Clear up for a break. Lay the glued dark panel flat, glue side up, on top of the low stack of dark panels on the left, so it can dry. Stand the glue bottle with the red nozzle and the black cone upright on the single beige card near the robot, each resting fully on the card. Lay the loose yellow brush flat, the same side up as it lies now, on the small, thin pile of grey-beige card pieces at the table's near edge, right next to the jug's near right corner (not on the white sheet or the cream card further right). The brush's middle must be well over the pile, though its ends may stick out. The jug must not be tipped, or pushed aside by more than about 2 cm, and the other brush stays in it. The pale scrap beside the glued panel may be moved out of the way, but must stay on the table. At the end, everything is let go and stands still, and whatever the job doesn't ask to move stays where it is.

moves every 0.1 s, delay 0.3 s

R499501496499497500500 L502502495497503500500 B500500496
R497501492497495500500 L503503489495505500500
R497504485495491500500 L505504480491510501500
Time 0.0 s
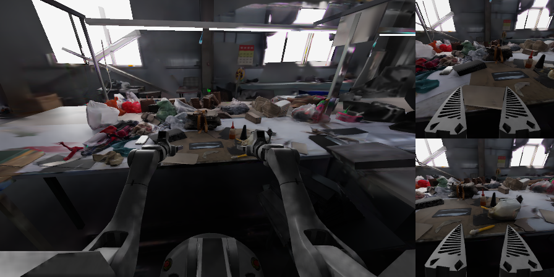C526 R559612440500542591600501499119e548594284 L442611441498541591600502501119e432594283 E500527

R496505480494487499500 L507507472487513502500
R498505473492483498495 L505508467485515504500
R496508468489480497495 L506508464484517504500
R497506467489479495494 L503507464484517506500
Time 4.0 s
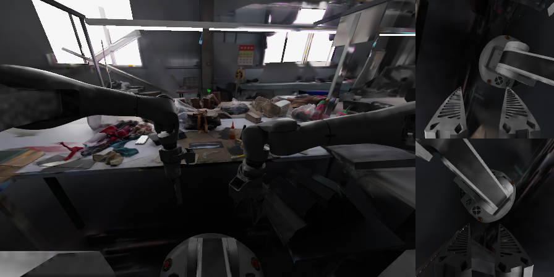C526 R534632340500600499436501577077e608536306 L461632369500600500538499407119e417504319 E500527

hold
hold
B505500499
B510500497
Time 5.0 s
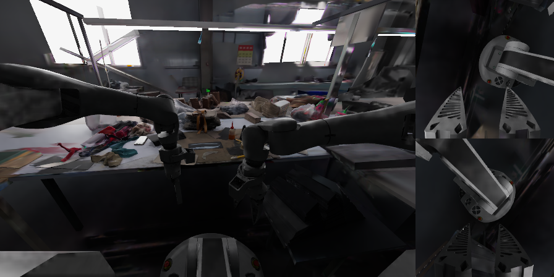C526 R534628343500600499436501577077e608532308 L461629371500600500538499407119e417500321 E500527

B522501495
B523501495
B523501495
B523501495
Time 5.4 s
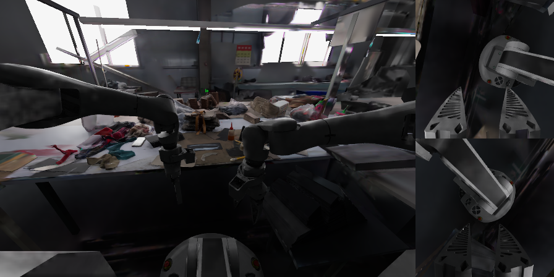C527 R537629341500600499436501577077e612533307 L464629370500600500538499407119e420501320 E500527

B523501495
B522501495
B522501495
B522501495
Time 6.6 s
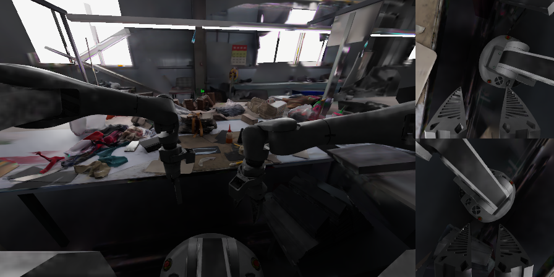C527 R537630343500600499436501577077e611534309 L464630372500600500538499407119e420502321 E500527

B523501494
B522501495
B522501495
B522501495
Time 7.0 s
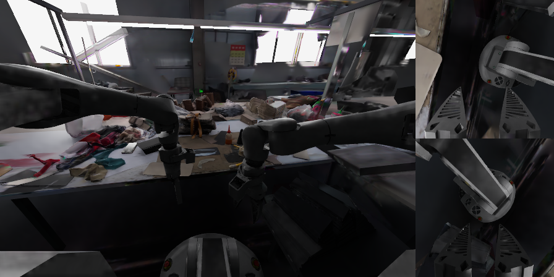C526 R540628349500600499436501576077e614532314 L467629377500600500538499408119e423501326 E500527

B522500495
B523500495
B523500495
B523500495
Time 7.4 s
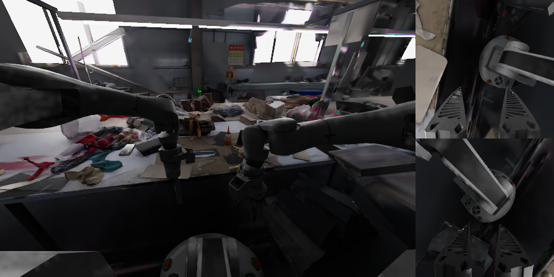C526 R536629345500600499434501576077e611533312 L463630372500600500539499408119e420502321 E500527

B523500495
B522500495
B522500494
B522499494
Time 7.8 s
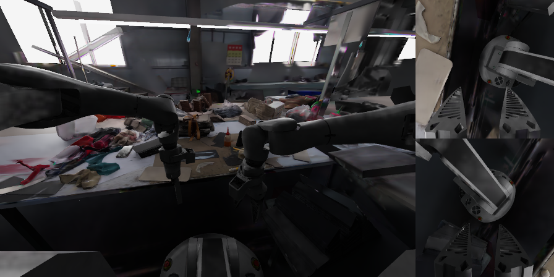C527 R536631344500600499436501576077e611535309 L464632371500600500538499408119e420503321 E500527

B522499495
B523499495
B523499495
B523499495
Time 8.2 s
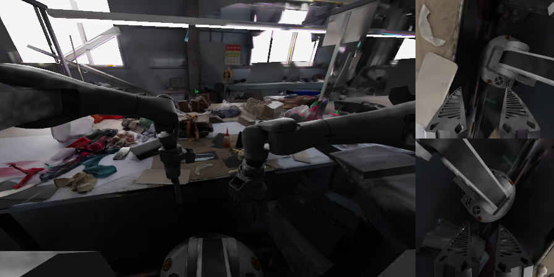C526 R537629344500600499436501577077e612533309 L464630372500600500538499407119e420502322 E500527

B523500495
B522500495
B522500495
B522500495
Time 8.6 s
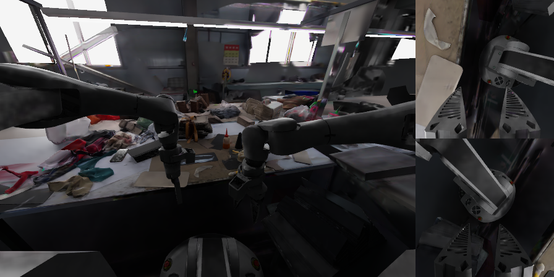C526 R539628344500600499435501576077e615532310 L466629371500600500539499408119e423500321 E500527

B522499495
B523499495
B523499495
B523499494
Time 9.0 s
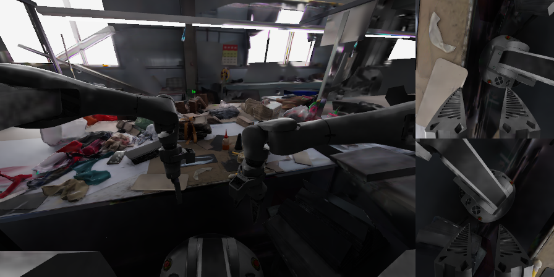C526 R536630342500600499435501576077e611534308 L463631370500600500538499408119e419502319 E500527

B523499495
B523500495
B522500495
B522500495
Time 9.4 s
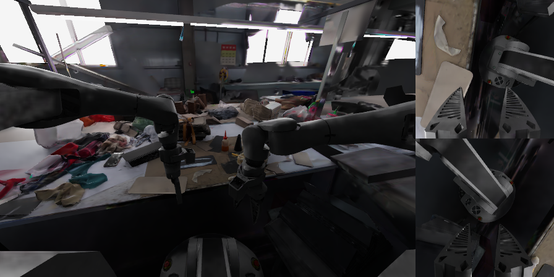C527 R540628345500600499435501576077e615532311 L467629372500600500539499408119e424500322 E500527

B522500495
B522499495
B523499494
B523499495
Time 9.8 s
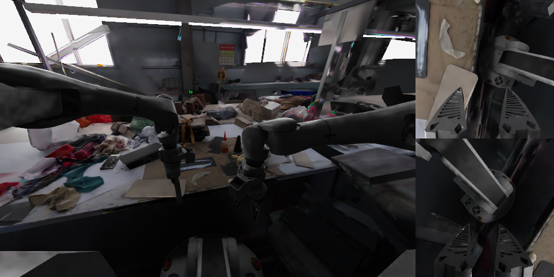C526 R538628345500600499435501576077e613532311 L465629373500600500538499408119e422500322 E500527

B523499495
B523500495
B523500495
B522500495
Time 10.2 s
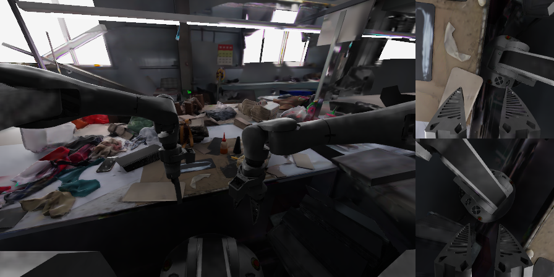C527 R536628347500600499436501577077e611532312 L464629375500600500538499407119e420500324 E500527

B522500495
B522499494
B522499494
B523499495
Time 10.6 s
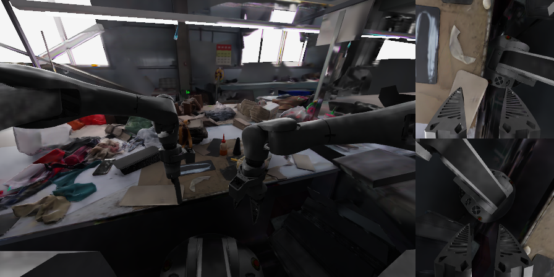C526 R537629343500600499436501577077e611533308 L464630371500600500537499407119e420502321 E500527

B523499495
B523500495
B523500495
B523500495
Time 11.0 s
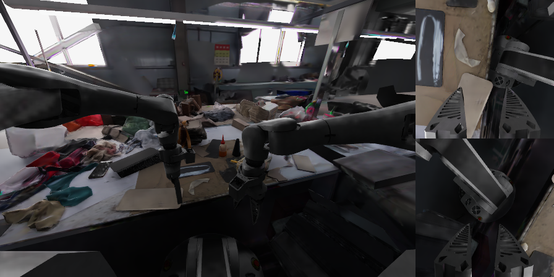C526 R533631344500600499435501576077e608535310 L460632372500600500538499408119e416503321 E500527

B523500495
B523499495
B522499494
B522499495
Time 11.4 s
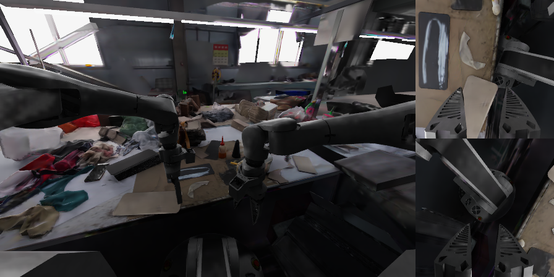C527 R537630343500600499436501577077e611534308 L464631371500600500538499407119e420502321 E500527

B522500495
B522500495
B523500495
B523500495
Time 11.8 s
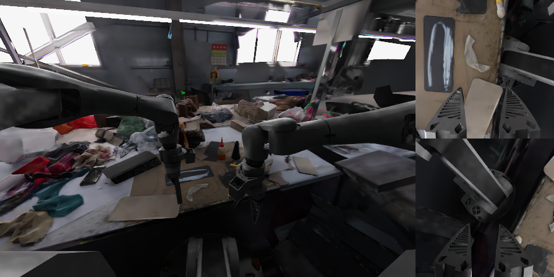C526 R538625345500600499436501577077e613529310 L466626374500600500537499407119e422498324 E500527

B523500494
B523499494
B523499495
B523499495
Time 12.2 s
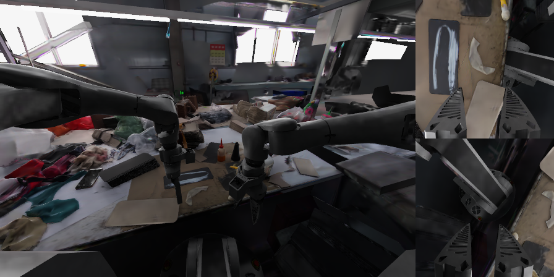C527 R540631342500600499435501576077e616535308 L467631370500600500539499408119e424503319 E500527

B523500495
B522500495
B522500495
B522500495
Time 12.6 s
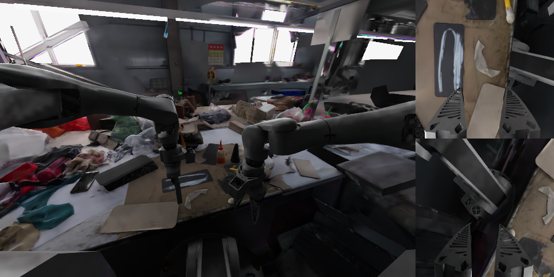C526 R536630342500600499436501577077e611534307 L464631371500600500537499407119e420502321 E500527

B522500495
B523499494
B523499495
B523499495
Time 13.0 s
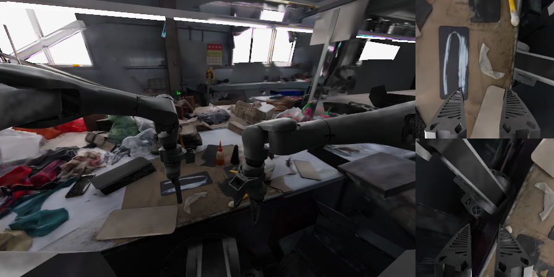C526 R540628342500600499435501576077e615532307 L467629369500600500538499408119e424500319 E500527

B523500495
B523500495
B523500495
B523500495
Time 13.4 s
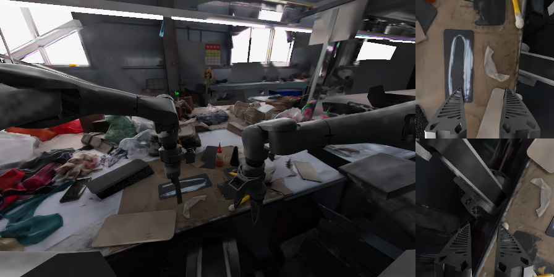C527 R540632344500600499435501576077e615536310 L468633372500600500538499408119e424504321 E500527

B523500495
B522500495
B522500495
B522499495
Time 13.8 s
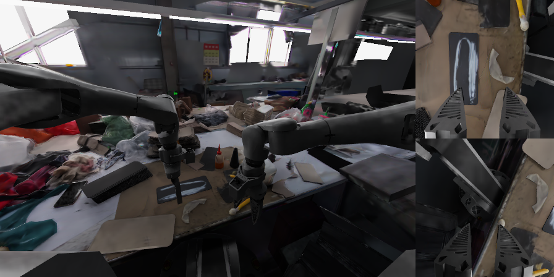C527 R537630342500600499435501576077e612534308 L464631369500600500539499408119e420503318 E500527

B522499494
B523499494
B523500495
B523500495
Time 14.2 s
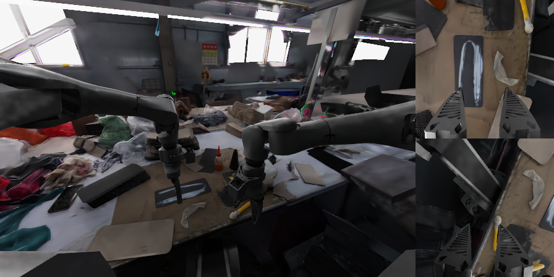C527 R536630342500600499435501576077e611534308 L463631370500600500538499408119e419502319 E500527

B523500495
B523500495
B523500495
B523500495
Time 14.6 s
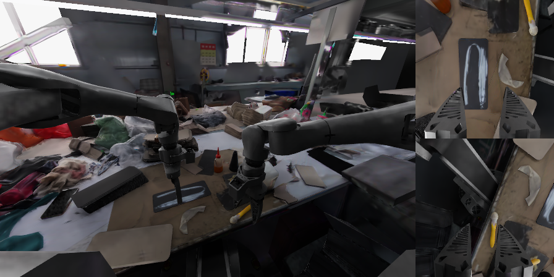C526 R537632342500600499435501576077e612536308 L464633370500600500538499408119e421504320 E500527

B523500495
B523500494
B522499494
B522499495
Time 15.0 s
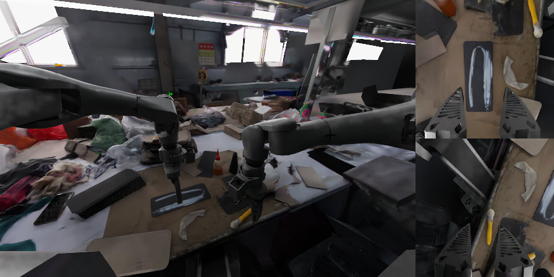C527 R536628342500600499435501576077e611532308 L463629370500600500539499408119e419500319 E500527

B522499495
B517500497
B513500498
B508500499
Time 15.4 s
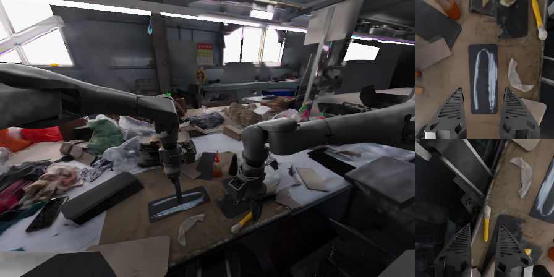C527 R537630341500600499435501576077e612534307 L464631369500600500538499408119e420502318 E500527

B505499499
hold
hold
hold
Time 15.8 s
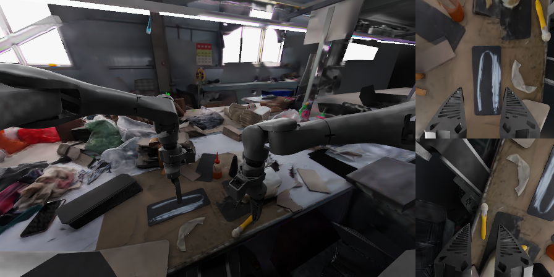C527 R538627341500600499436501577077e613531306 L465628369500600500538499407119e421500319 E500527

hold
L504513496499499500500
L508526491498498500500
L507534490
L503534492
L503525495e509506504
L502516497e510498503
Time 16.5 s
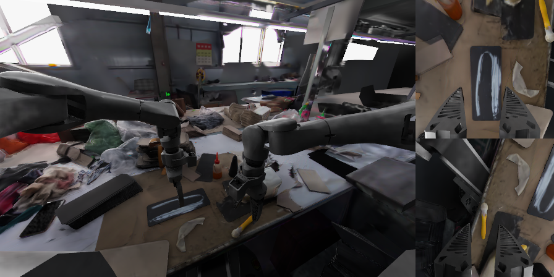C527 R538627341500600499436501577077e613531306 L467634368500600499539499408119e422503320 E500527

L502503504
L502499503
hold
hold
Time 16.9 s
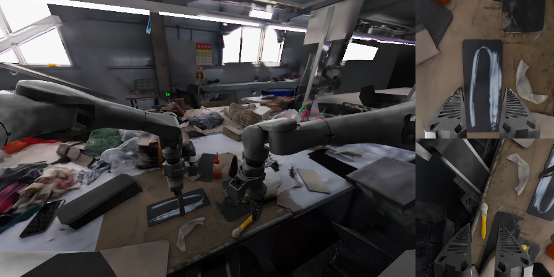C527 R538627341500600499436501577077e613531306 L467643365500600497540497408119e425507322 E500527

L500502500
L500504500
L499505500
L499505499
L499504499e506494501
L499503500e507492501
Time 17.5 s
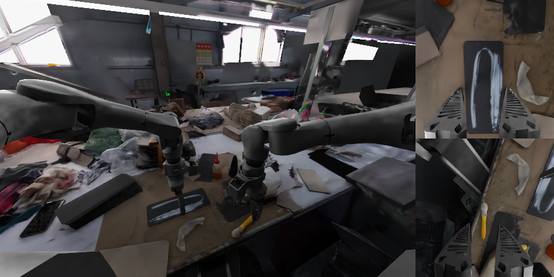C527 R538627341500600499436501577077e613531306 L467644366501600498540498408119e426507322 E500527

L500500500 B500500500
L500500500
L500496499
L500496498
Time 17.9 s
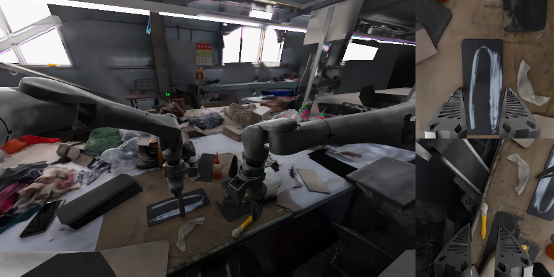C527 R538627341500600499436501577077e613531306 L467645365501600497540497408119e427506322 E500527

L499498499
L499500498499499500466
L499500498499499500466
L499500499499500500485
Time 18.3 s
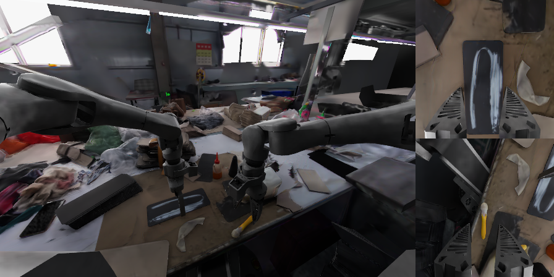C527 R538627341500600499436501577077e613531306 L467644366501600498539498408119e427505322 E500527

L499501497
L499501498
hold
hold
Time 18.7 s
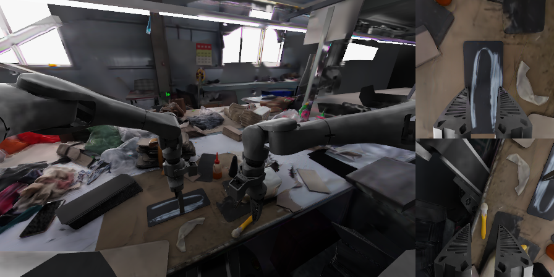C527 R538627341500600499436501577077e613531306 L467644366501600498540498408083e427505322 E500527

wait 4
L499499499500500500518
L499497499500500500518
L498497501500499501529
L497497501501499501521e502493500
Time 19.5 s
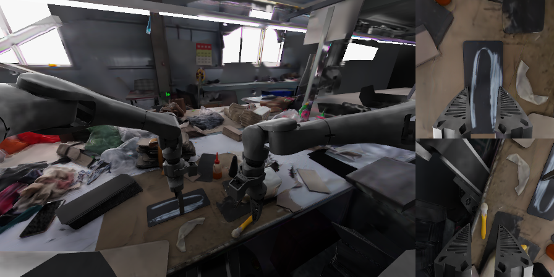C527 R538627341500600499436501577077e613531306 L467644365501600497540497408087e427504322 E500527

L499498502501499500512
L502497504
L503498503
L502499502
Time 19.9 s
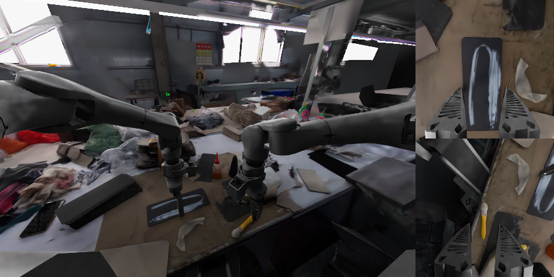C527 R538627341500600499436501577077e613531306 L466643364500600497541497409118e427504322 E500527

L502499502
L502499503
L502499502
L501499502
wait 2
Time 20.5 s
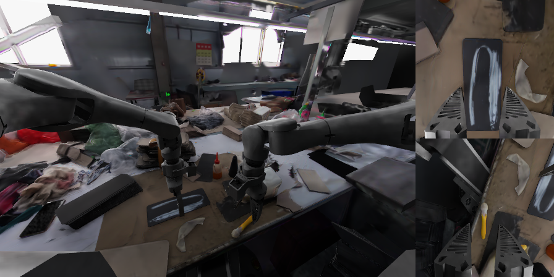C527 R538627341500600499436501577077e613531306 L466643365500600497541498409119e427503321 E500527

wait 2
L500502501
L499503502501501500500
L499504501
L498505499
L498504499e506497501
L497504499e507496501
L500500503
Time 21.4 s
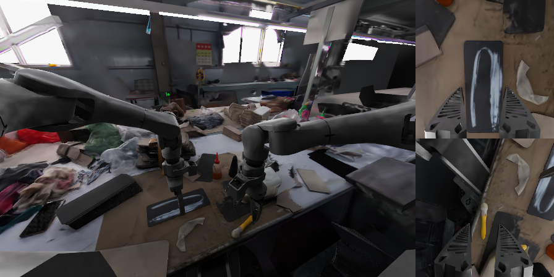C527 R538627341500600499436501577077e613531306 L467643366501600499540498408119e427503322 E500527

L499501501
L498502499
L498502499
L498502499
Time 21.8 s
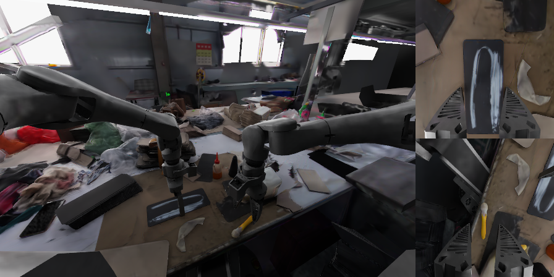C527 R538627341500600499436501577077e613531306 L467644366501600499540499408119e429502322 E500527

L498502498
L499501499
hold
L500502499
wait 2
L500502500
hold
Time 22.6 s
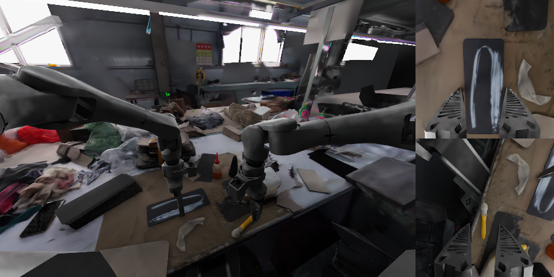C527 R538627341500600499436501577077e613531306 L466645366500600499540499408119e429502322 E500527

hold
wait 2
L500500501500500500466
L500500500500500500466
L499499500500500500478
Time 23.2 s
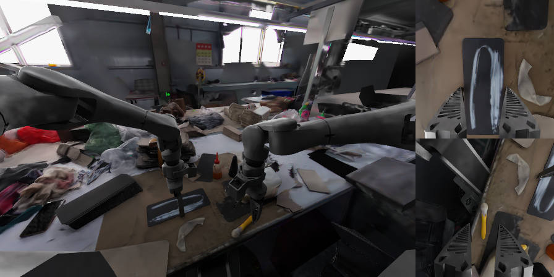C527 R538627341500600499436501577077e613531306 L466645365500600499540499408119e429502322 E500527

L499498499500500500479
L500500500500500500479
hold
hold
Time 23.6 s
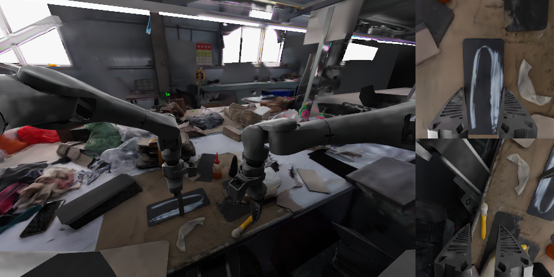C527 R538627341500600499436501577077e613531306 L466645366501600499540499408107e429502322 E500527

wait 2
L500495499
L500489499
L500472500
L500458501
L485451503500497500490
L469450503500495500490
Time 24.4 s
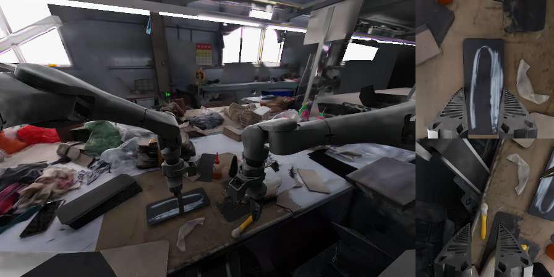C527 R538627341500600499436501577077e613531306 L466642365500600499540499408107e428500321 E500527

L448468505501491500490
L437486507501489500490
L433496504500488500490
L436496505501488499490
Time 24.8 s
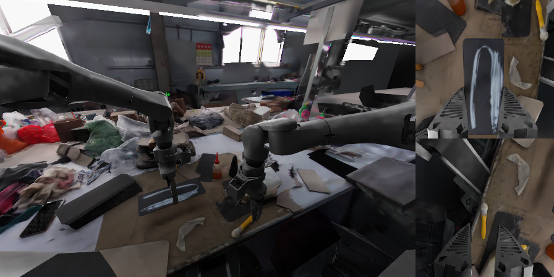C527 R538627341500600499436501577077e613531306 L458625366500600498544498410107e422490315 E500527

L435497506501488499490
L436497506501488499490
L436497506501488499490
L435497506501488499490
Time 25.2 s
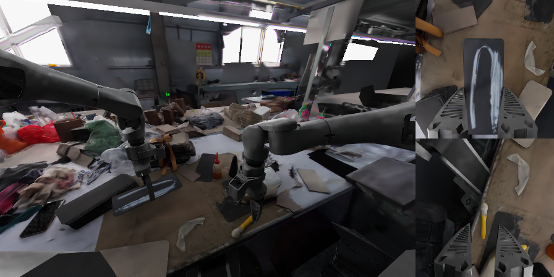C527 R538627341500600499436501577077e613531306 L431624366500600498558498419107e409489308 E500527

L435497506501488500490
L435498506501488500490
L434498505501489499490
L433500504500489499490
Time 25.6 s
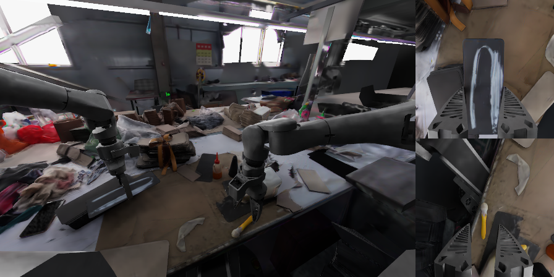C527 R538627341500600499436501577077e613531306 L404623368500600499571499429107e402490302 E500527

L446507503500490500490
L458514502500493501490e500523509
L479520500499497500490e499522507
L493525495
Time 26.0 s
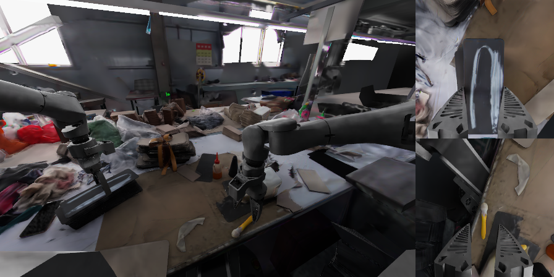C527 R538627341500600499436501577077e613531306 L378623370501600500581499442107e400495302 E500527

L499520494
L500512498
L501505501
L501502501
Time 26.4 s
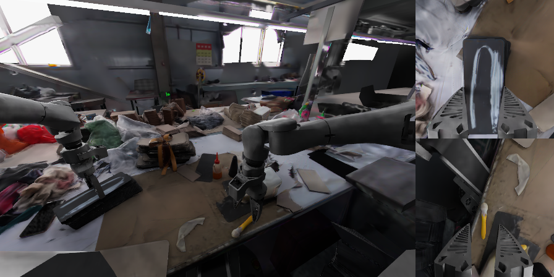C527 R538627341500600499436501577077e613531306 L370630370501600499584499445107e400502305 E500527

hold
hold
hold
hold
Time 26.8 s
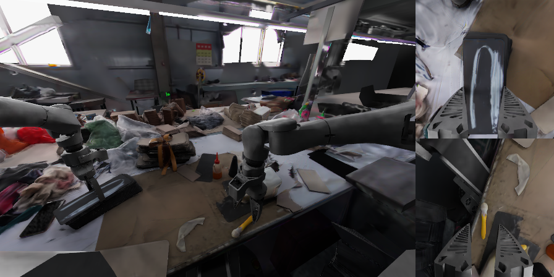C527 R538627341500600499436501577077e613531306 L370632370501600499584499445107e400503305 E500527

hold
hold
hold
L500500500500500500515
L500499500500500500515
L500499500500500500513
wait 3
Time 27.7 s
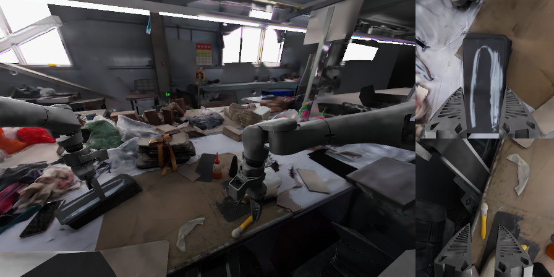C527 R538627341500600499436501577077e613531306 L371632370501600499584499445118e400503305 E500527

R502509499500500500485 L499486500
R504518499500500500485 L499473500
R505529497500501500482 L498457491
R504533497500501501489e500500500 L497448482
R503528496499500500495e498495503 L496451471
